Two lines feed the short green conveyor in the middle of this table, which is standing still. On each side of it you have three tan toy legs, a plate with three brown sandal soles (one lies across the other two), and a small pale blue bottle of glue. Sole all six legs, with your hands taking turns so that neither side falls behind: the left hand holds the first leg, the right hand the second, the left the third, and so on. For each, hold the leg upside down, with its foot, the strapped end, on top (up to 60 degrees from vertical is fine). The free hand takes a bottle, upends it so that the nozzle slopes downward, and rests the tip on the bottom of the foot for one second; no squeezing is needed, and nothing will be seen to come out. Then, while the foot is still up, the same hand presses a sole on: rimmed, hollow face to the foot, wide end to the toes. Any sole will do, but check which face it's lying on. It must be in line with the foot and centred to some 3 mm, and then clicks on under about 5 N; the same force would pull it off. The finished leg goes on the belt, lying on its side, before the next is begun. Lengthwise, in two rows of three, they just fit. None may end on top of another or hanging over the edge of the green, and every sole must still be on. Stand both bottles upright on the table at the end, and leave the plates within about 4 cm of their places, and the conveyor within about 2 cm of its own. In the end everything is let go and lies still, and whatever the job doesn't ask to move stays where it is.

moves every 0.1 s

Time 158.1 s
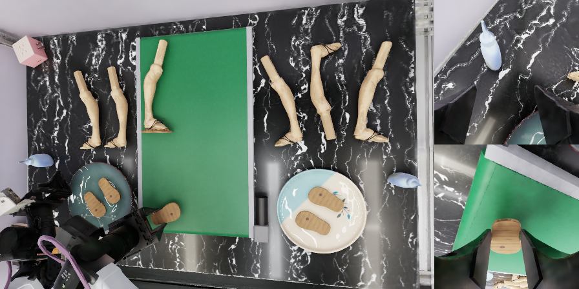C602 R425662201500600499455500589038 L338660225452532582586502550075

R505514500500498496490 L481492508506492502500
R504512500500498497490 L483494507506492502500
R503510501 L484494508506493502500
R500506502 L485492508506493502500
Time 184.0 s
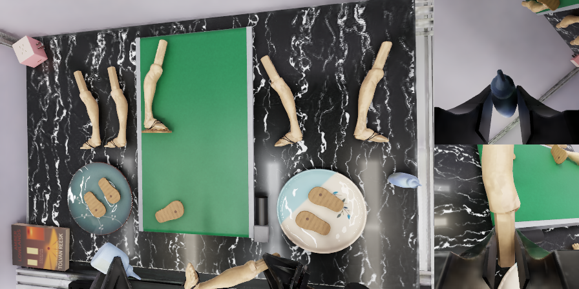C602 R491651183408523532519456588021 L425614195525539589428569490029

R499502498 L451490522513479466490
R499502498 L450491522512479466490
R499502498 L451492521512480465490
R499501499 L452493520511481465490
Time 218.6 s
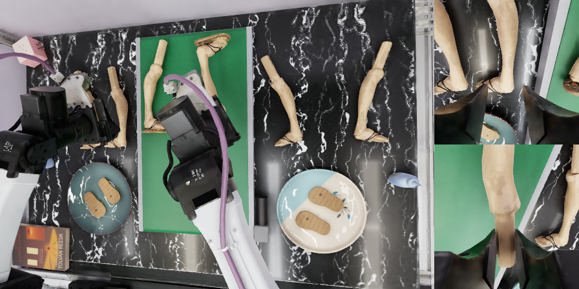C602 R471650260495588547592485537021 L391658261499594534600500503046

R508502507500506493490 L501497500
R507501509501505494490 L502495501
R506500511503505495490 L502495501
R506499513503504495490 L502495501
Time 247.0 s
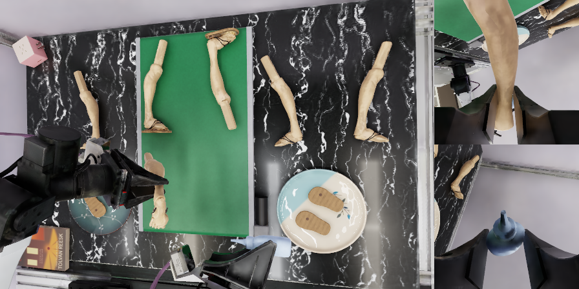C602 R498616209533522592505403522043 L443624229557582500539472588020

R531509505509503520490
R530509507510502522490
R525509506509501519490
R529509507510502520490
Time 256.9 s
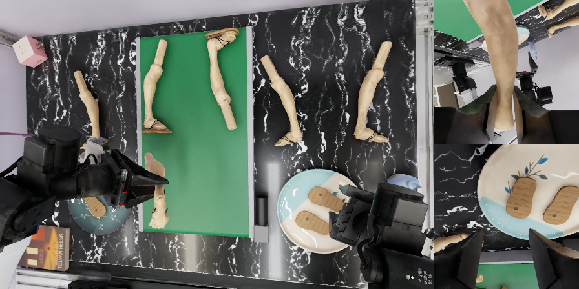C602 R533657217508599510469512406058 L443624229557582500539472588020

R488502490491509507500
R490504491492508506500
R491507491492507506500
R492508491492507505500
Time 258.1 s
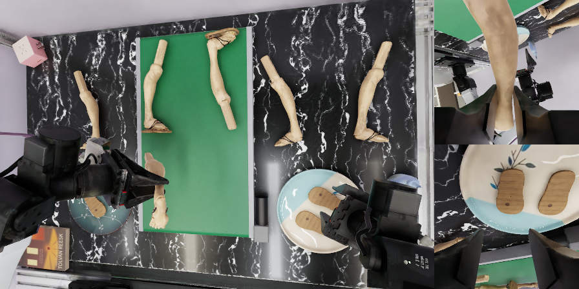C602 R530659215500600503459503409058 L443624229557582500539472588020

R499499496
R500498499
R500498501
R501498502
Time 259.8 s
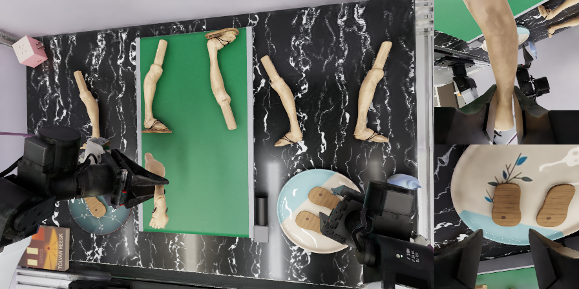C602 R530665214501600502458502409058 L443624229557582500539472588020

R504523498499499501500
R503521497
R503519497
R502519496
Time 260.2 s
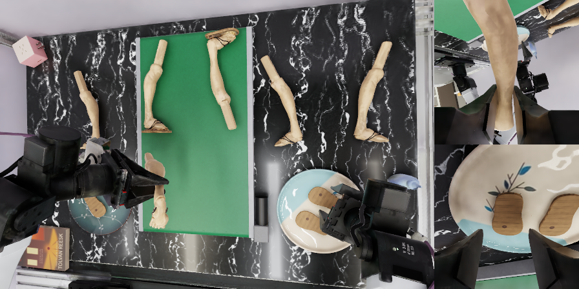C602 R531669214501600502459502409058 L443624229557582500539472588020

R501520496
R501518495
R501516495
R501512495
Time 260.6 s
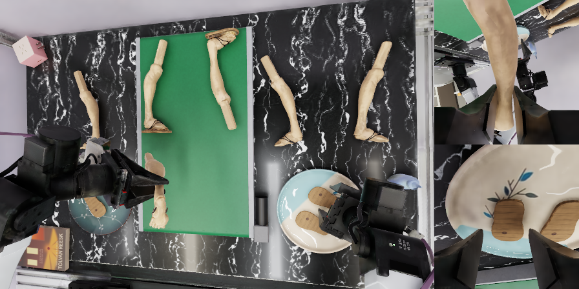C602 R531671214501600502459502409058 L443624229557582500539472588020

R501511495
R501510494
R501510493497499501500
R501509494
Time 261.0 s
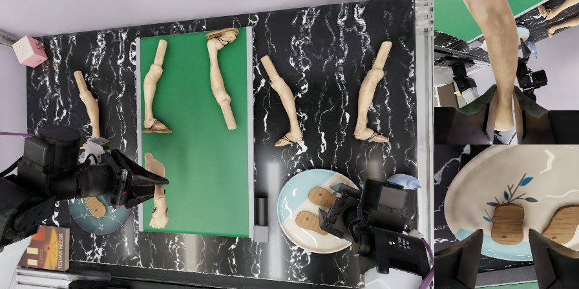C602 R531673213500600501459501409058 L443624229557582500539472588020

R500506496
R499502498
hold
hold
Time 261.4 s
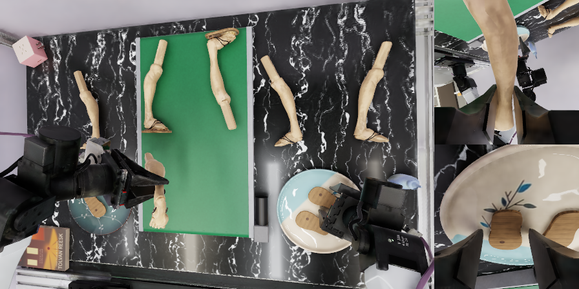C602 R531674213500600500460501409058 L443624229557582500539472588020

hold
hold
R499499500501500501460
R500499501501500501460
R500499501501500501460
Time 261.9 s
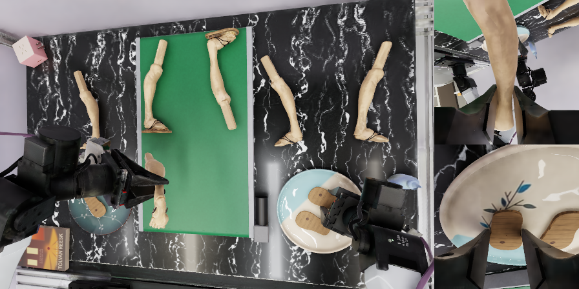C602 R531674213500600501460501408041 L443624229557582500539472588020

R500498501501500500460
R499499501500501500460
R499499501500501500460
R499487501501500500490
R500475501
R496458500503495500490
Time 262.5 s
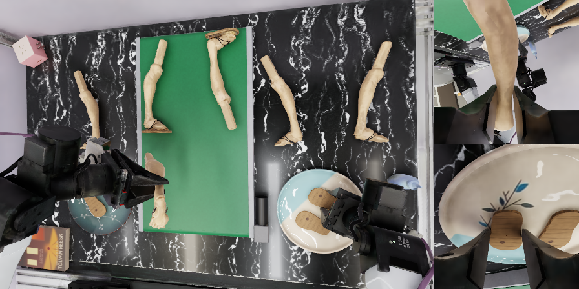C602 R531673212500600500460500408041 L443624229557582500539472588020

R492443502506489499490
R482441502508483498490
R474446498509478497490
R465456495507475497490
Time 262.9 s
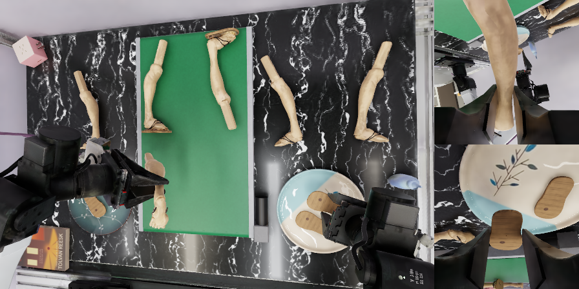C602 R527657214501599510473510404041 L443624229557582500539472588020

R464460494507474497490
R465461497509474496490
R465460499510474496490
R464460499511474496490
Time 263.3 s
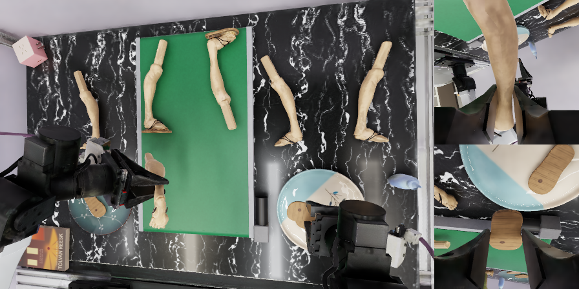C602 R517649212500599517495517402041 L443624229557582500539472588020

R464461500511475496490
R465462500512475496490
R465462500512475495490
R465462501512475495490
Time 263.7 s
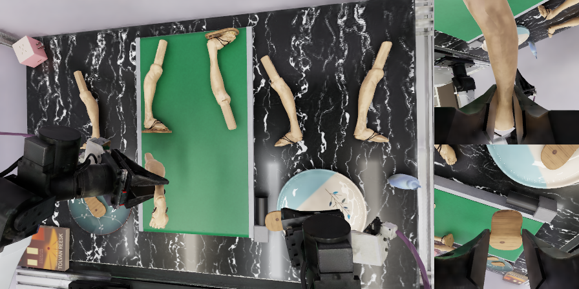C602 R504638210496596527523527407041 L443624229557582500539472588020

R464462501513476495490
R465463501513476494490
R465463501513476494490
R466461502514476494490
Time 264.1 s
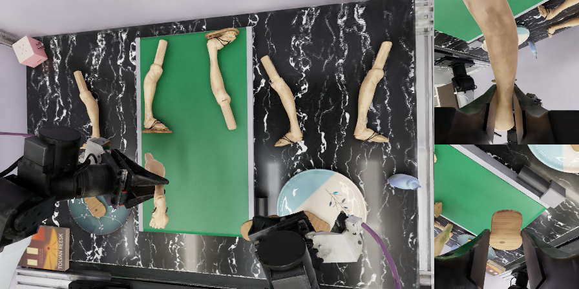C602 R492629209490593535546535419041 L443624229557582500539472588020

R466461503514476495490
R466463502514476495490
R465465502513476494490
R464467503513476494490
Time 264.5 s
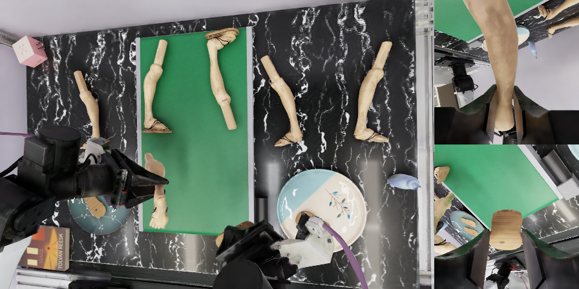C602 R480619208482588543565543438041 L443624229557582500539472588020

R463469504513476494490
R463470504513476494490
R462469504513476494490
R461468505514476494490
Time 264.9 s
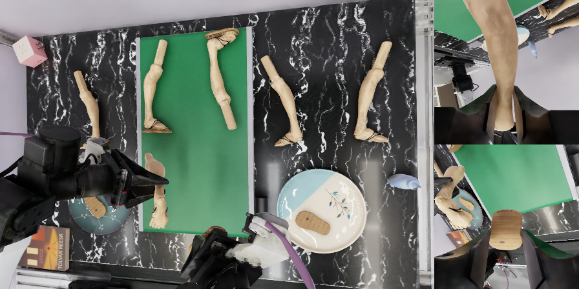C602 R468611208474585547579546460042 L443624229557582500539472588020

R460469505514476495490
R464473505513479495490
R469478506511482496490
R475482506510486496490
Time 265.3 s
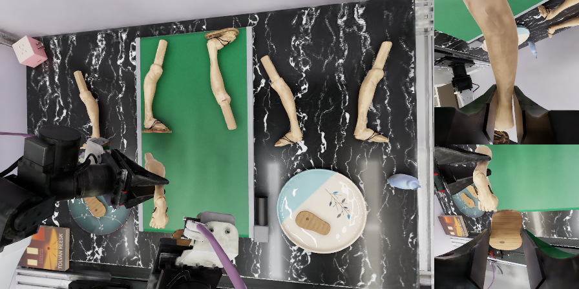C602 R458604208466581548587547482042 L443624229557582500539472588020

R480485506508489497490
R484491507507492498490
R487496508506494498490
R489500509506496499490
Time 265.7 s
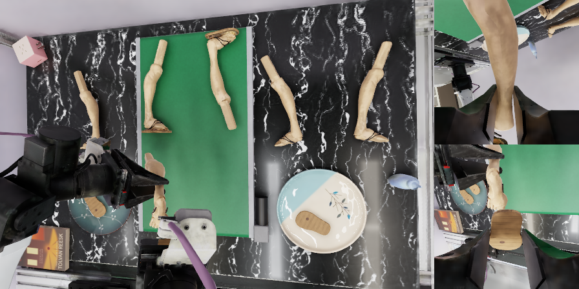C602 R455603208465581548589545490042 L443624229557582500539472588020

R487500511506496500490
R486500512506497501490
R485502513506497501490
R485503513505497501490
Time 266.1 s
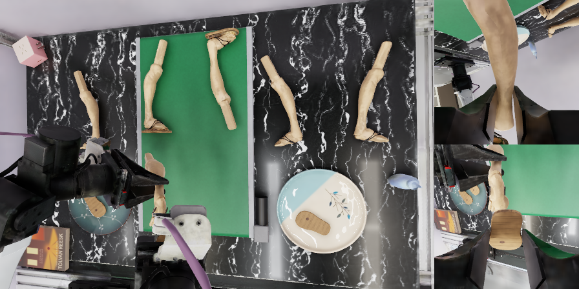C602 R454604209464580548589544493042 L443624229557582500539472588020

R487502511505497501490
R488499509504498501490
R489498508504498501490
R489497507504499502490
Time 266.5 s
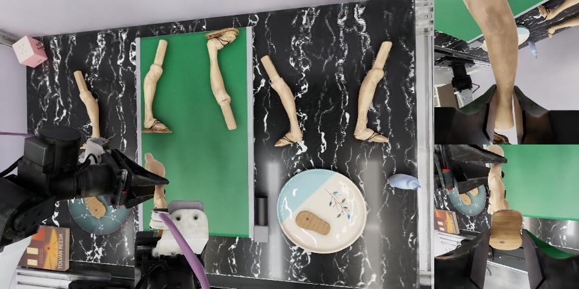C602 R453605210464580548590543494042 L443624229557582500539472588020

R489496507504499502490
R491495506504499502490
R494496506504500501490
R497496505
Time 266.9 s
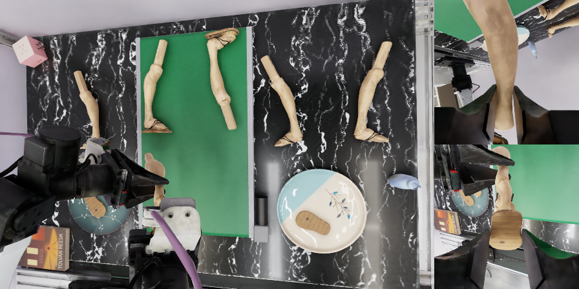C602 R451605211463579549589545496042 L443624229557582500539472588020

R499496503
R500497502
R501498501
R501498500
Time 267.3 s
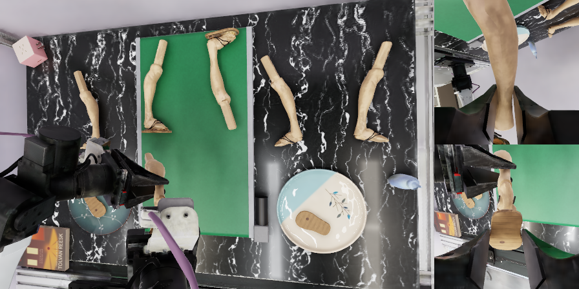C602 R450605212463578551589545496042 L443624229557582500539472588020

R501498500
R501498500
hold
hold
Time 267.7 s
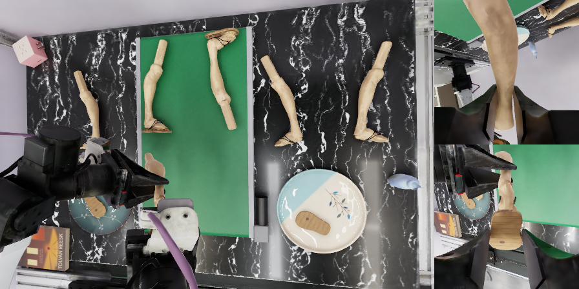C602 R450604212463578551589545497042 L443624229557582500539472588020

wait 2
R500502501498500502490
R500504503497500503490
R499505505496500504490
R498508505495500505490
R496510506495500505490
R494513505496499504490
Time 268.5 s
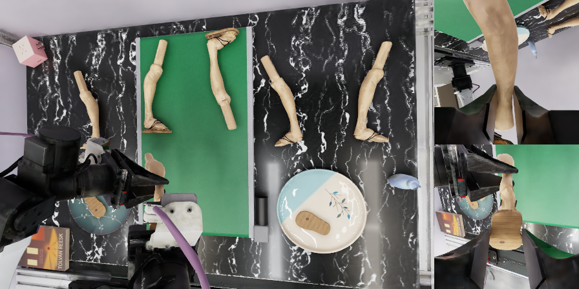C602 R450604214460577551588548496042 L443624229557582500539472588020

R494515504496499502490
R495516502496499501490
R497513501496500501490
R498511500496500501490
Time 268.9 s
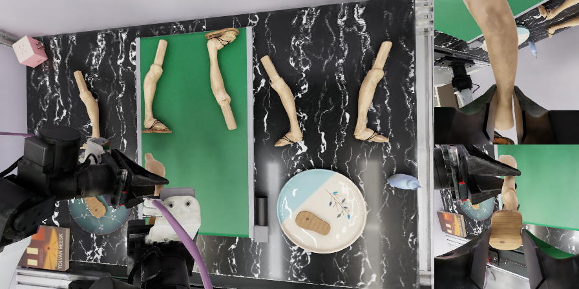C602 R449605215459576550587549496042 L443624229557582500539472588020

R499510499496500501490
R499510499496500501490
R499510499496500501490
R500509499496500500490
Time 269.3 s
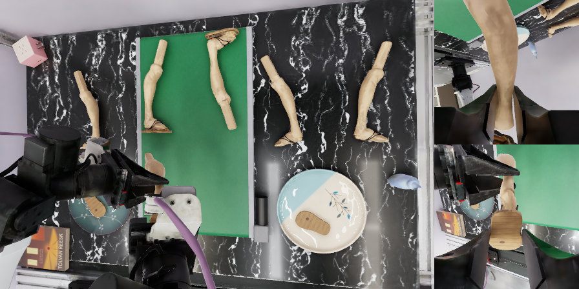C602 R449607215459577549587548496042 L443624229557582500539472588020

R499506500
R499503500
hold
hold
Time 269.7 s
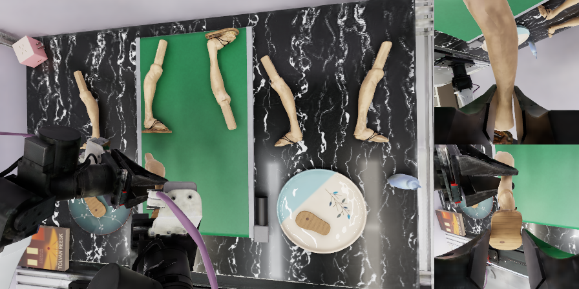C602 R449608215459578547587548495042 L443624229557582500539472588020

R501499499
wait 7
R501500500501499499490
R502501501502499498490
R501503502502499498490
R500504503502499498490
R499506506502499498490
R497507508503499498490
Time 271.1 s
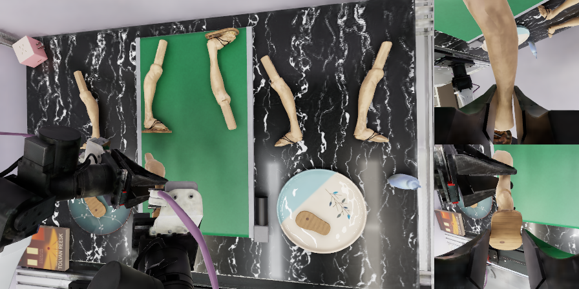C602 R449609215460579547587548494042 L443624229557582500539472588020

R497506508503499498490
R496508509503499498490
R496510510
R496512511
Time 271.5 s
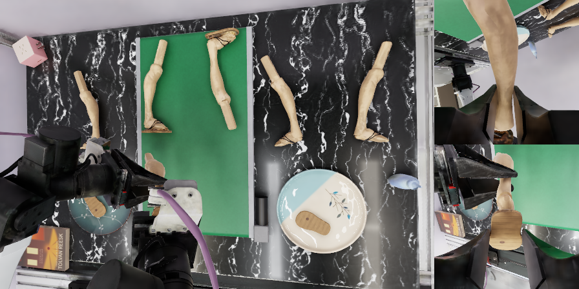C602 R448609216460578548587548495042 L443624229557582500539472588020

R494514511
R495513509
R496510508
R497510507
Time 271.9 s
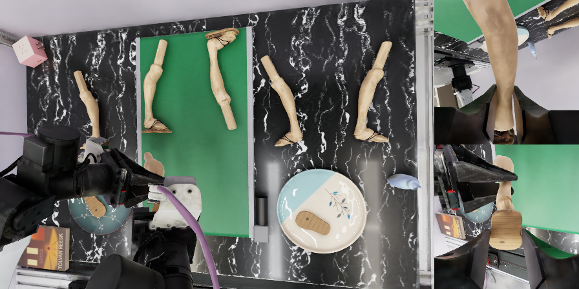C602 R448610217459577549587549495042 L443625229557582501539472588020

R497510506
R498510506
R498510506
R498508505
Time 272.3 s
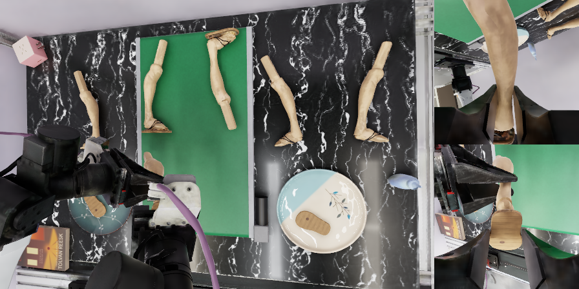C602 R447611217460578549587549495042 L442625230557582501539472588020

R499507504 L501499499
R500505503 L502498498
R501503501 L502499498
R502502500 L502497497
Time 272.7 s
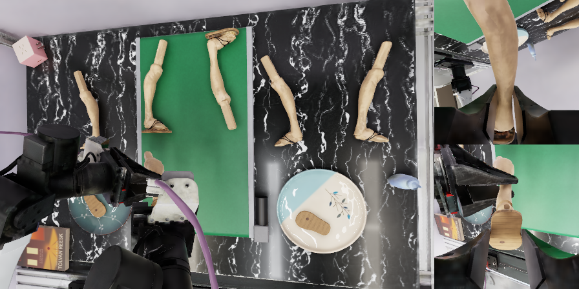C602 R447612218460577549587548496042 L442625230557582501539472588020

R502502500 L502498497
R502502500 L502498497
R502502500 L502498497
R501502500 L502498497
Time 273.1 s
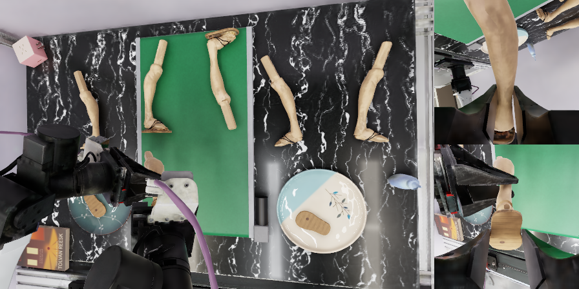C602 R447612218460577549588548497041 L442625230557582501539472588020

R501502500 L501498497
R501502500 L501498497
R501502500 L501498497
R501502500 L501498498
R501502500 L502498498
R503499498 L502498498
R505495496 L502498499
R505495496499501500522 L502498499
R505496496499501500522 L502498499
R505495496499501500521 L502498499
R502493495 L498499503
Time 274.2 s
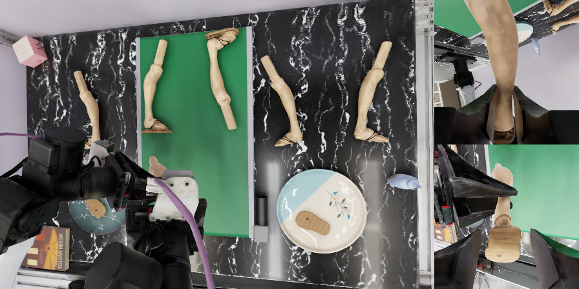C602 R448614219463579549590544497062 L445624227558581497541474587020

R499490494498500504500 L493500509503498501490
R498488493498500505500 L492501510503497501490
R498488494499500505500 L493501509503498501490
R502478489499500505500 L495501508503498501490
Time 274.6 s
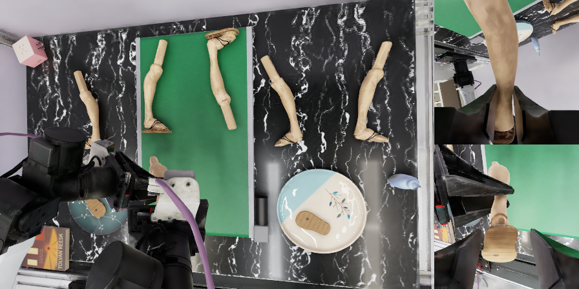C602 R449615218464580548590543496062 L445624227559581497541473587020

R506468484500500505500 L495501507503498501490
R521468489502500503500 L497501505
R534472496503499501500 L498501502
R537480500503499500500 L498501500
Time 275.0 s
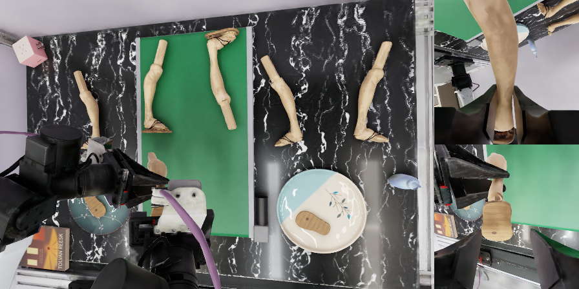C602 R454609216463579548590544496062 L444624229558581500540471587020

R539494509504497497500 L497503496501502503490
R535507513503495495500 L496504494501503504490
R535517516503494494500 L495505492502505506490
R524511514503494496500 L496504492501505505490
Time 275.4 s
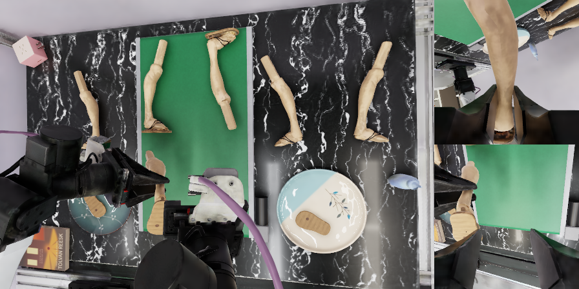C602 R466612220469582548592538495062 L443626229556583501541471586020

R523509518505494497484 L495506489502507507490
R521506521507493498484 L494507488503508508490
R525512525507493497488 L494508487504510510490
R520510521506494498500 L496506487504509509490
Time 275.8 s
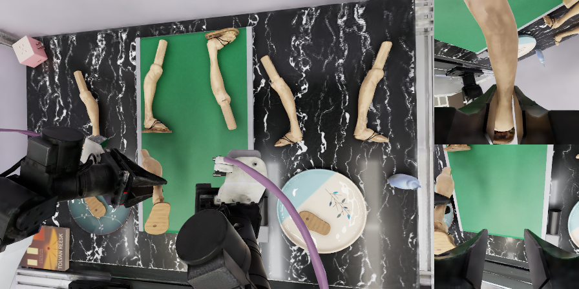C602 R474616225471583548594534498047 L440627229551586502546471584020

R520510524507494497500 L497506485504511510490
R518513526507493497500 L497506484505512510490
R521520529506492495500 L496506484506513512490
R517518525505494496500 L497504486505511509490
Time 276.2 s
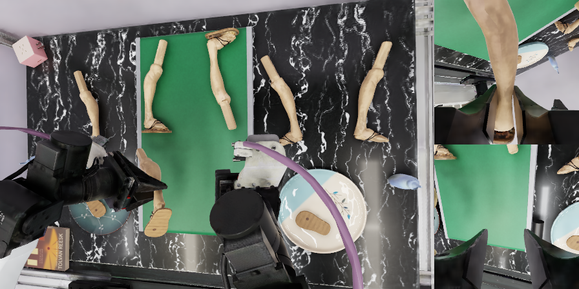C602 R483621231474582550596529503047 L439631226542591501556473578020

R518522527505494496500 L496504486505511510490
R517523528505493496500 L495504485505512511490
R521526532505492495500 L493506484506513513490
R516521527505494496500 L495505485504511511490
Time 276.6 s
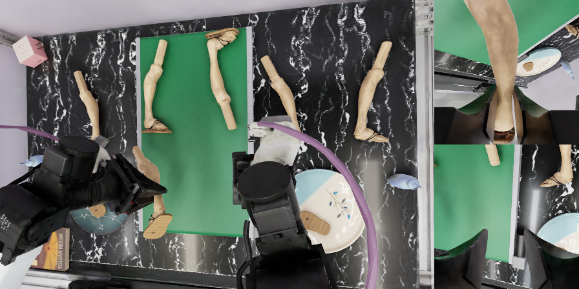C602 R490628238477583551597523506047 L438632224534594503565474571020

R517523528505494495500 L494505485504511511490
R516524527505493495500 L493507485504511512490
R518526533506492494500 L491509483505513513490
R515524527505494496500 L493508484503511511490
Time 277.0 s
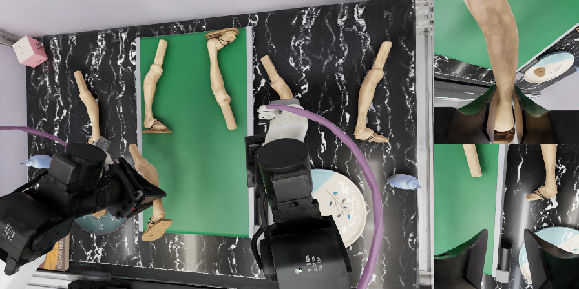C602 R494634243479583551598518511047 L437633222528596505572476565020

R518525528505494495500 L493509484503511512490
R517525528505493495500 L492510486504511513490
R519527533506493494500 L491512484505512514490
R515524528505494495500 L492510486504511512490
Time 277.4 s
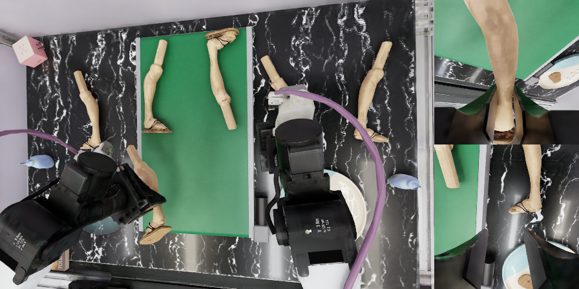C602 R501643251482584551598512515047 L435636218518598506580482557020

R516524528506494495500 L492509488505511512490
R517523529507493494500 L492509491506512513490
R520526532507493494500 L491512489507513514490
R519533529505494494500 L491514487508515517490
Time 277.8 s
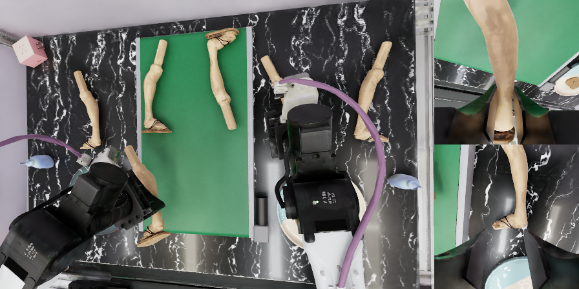C602 R506651257484583553598506520047 L433639215509599510586487549020

R517535525504495494500 L489515486509517519490
R509522518505496496500 L487515487511518521490
R504511513505497498500 L486516488512519521490
R502503510505498499500 L484516490512519522490
